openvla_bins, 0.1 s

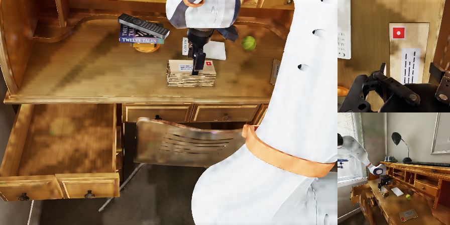R 82 -161 995, -11 64 76, 11 77 -63, 88. Camera 713, 11 -64 -76

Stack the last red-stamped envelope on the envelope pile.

133 123 123 128 129 129 255
